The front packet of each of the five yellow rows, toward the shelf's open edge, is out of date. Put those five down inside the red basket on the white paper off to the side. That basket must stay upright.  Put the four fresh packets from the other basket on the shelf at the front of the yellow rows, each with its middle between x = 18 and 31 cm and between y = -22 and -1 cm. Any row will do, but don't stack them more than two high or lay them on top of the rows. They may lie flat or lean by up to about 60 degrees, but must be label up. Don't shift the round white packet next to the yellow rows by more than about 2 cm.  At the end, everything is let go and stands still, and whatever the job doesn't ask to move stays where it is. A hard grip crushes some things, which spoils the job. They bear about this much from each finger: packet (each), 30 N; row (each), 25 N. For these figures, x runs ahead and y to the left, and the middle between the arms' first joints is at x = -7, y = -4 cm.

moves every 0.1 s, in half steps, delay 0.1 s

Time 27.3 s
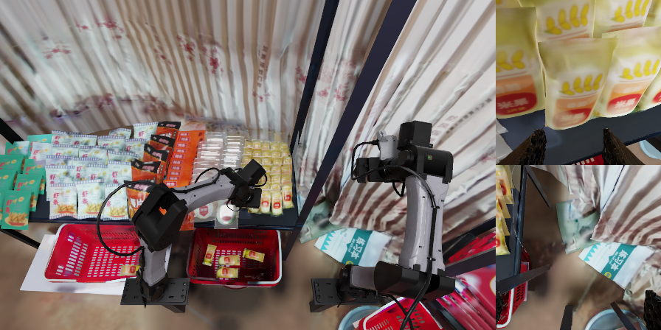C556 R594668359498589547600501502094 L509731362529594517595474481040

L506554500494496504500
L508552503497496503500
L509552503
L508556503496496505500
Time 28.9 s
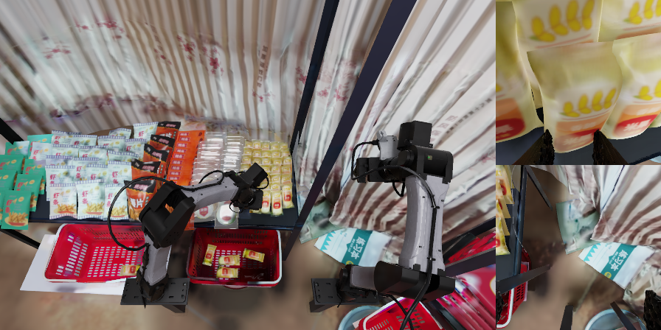C556 R594668359498589547600501502094 L511736363529594517595474482027

L501530498497498503507
L501530498
L501530498
L501530498
L501530498
L501530498
L501530498
L501530498
L496514492
L491498489
L489500483
L486500478
L486500478497498503500
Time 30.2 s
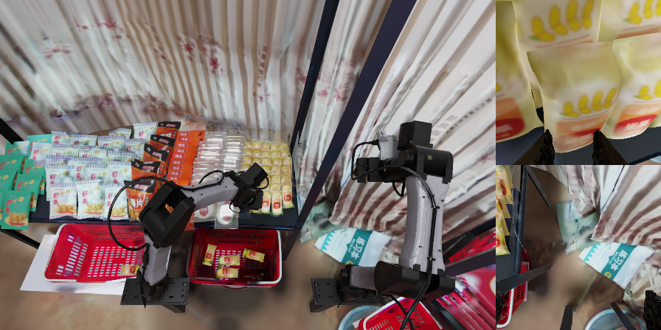C556 R594668359498589547600501502094 L511736363529594517595474482027

L486500478496498505519
L486500478494498504519
L488500481494498504511
L487496487496498505500
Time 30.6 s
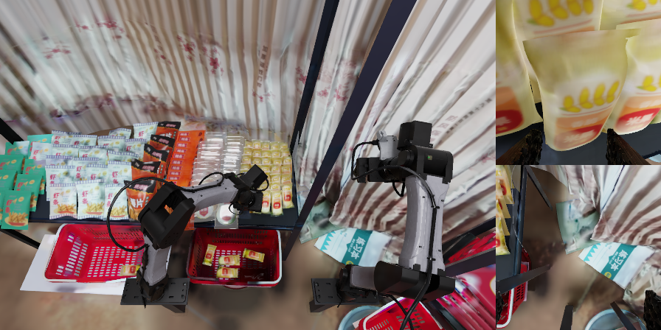C556 R594668359498589547600501502094 L510737361529594517595474482045

L489494490
L489494490
L492492493
L495492496
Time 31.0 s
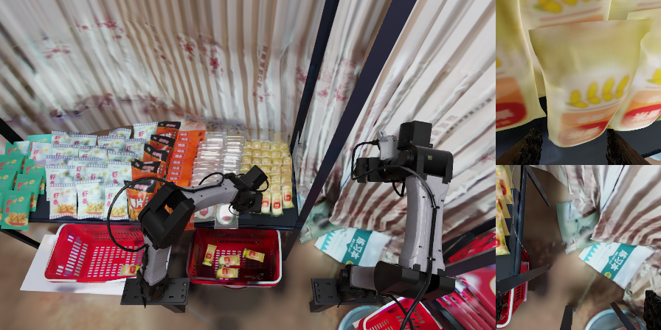C556 R594668359498589546600501502094 L509737360528595516595475483045

L498492499
L499496502
hold
hold
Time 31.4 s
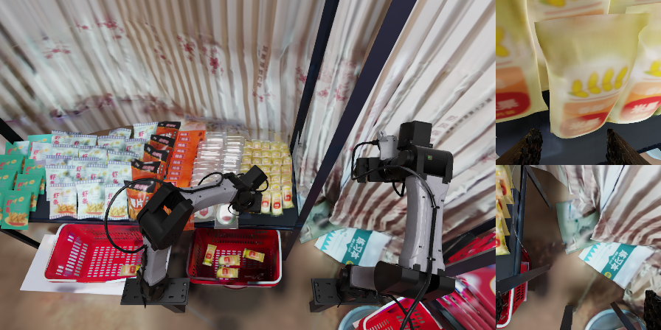C556 R594668359498589546600501502094 L509736360527595516595476483045

hold
L502504505501490498505
L506508506501480498505
L504514506500482500500
L505520504500488500500
L504524506501494498500
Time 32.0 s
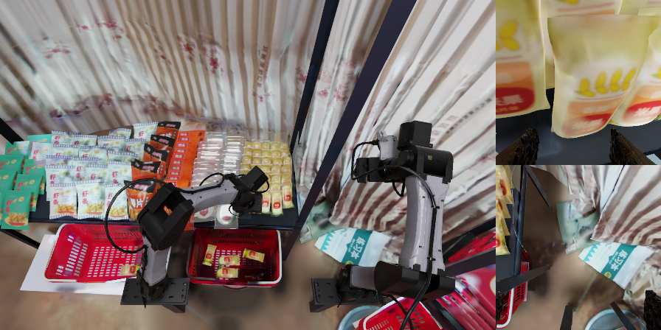C556 R594668359498589547600501502094 L509736360526595517597476490049

L504524508
L507522509
L511522512
L511520512503498497495
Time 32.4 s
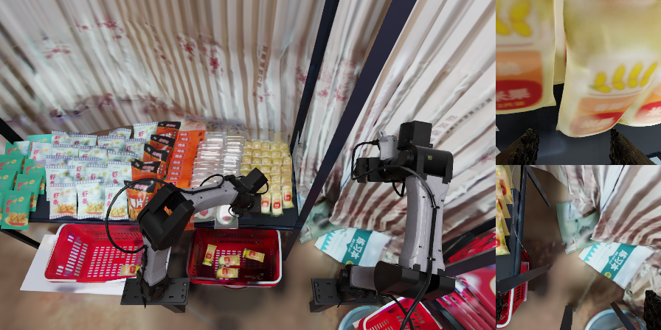C556 R594668359498589547600501502094 L508738359525595517597477491049

L511518512503498497495
L511518512503498497494
L511518512503498499494
L511518512503500499494
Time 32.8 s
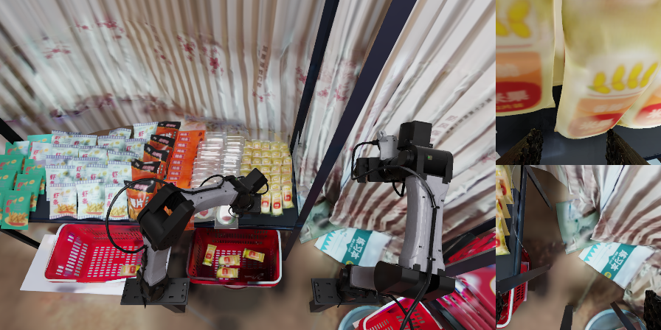C556 R594668359498589547600501502094 L508738359525595517597476491042

L509518511503500499494
L507518511501500498494
L505518510500500500494
L502516507500500500494
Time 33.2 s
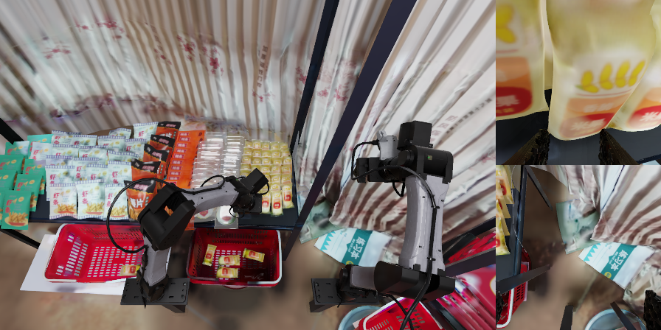C556 R594668359498589547600501502094 L510738359526595518596475490033

L501514504499500502494
L498514506499498502494
L498514506499498502494
L498514506499498502494
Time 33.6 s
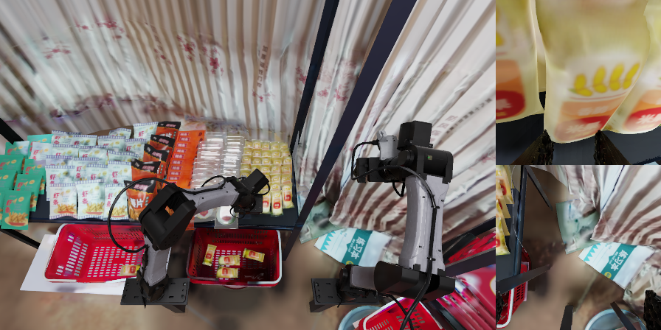C556 R594668359498589546600501502094 L510738359527595518596475490028

L496512505499498502494
L496514505499498502495
L496514505499498502507
L496514505
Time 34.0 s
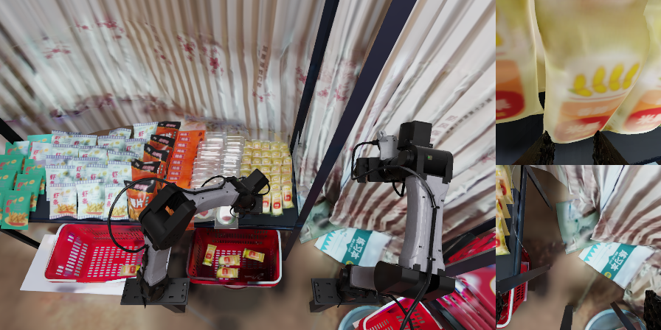C556 R594668359498589546600501502094 L510738359527595518596475490028

L496514505
L496514505
L496514505
L496514505
L496512505
L496512505
L496514505
L493514495
L489514490
L487514483
L486514485
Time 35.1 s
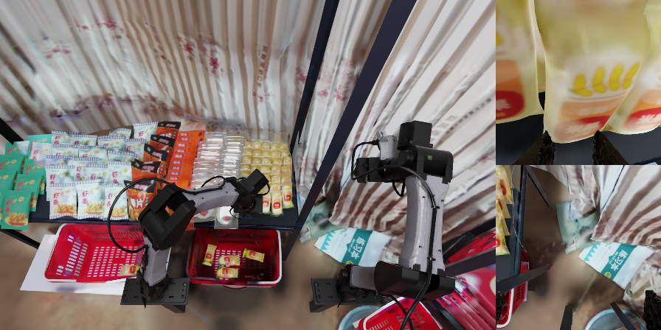C556 R594668359498589546600501502094 L510738359528594519596474490028

L483514481
L481514476496498505500
L478514471494500506500
L476514466494500506500
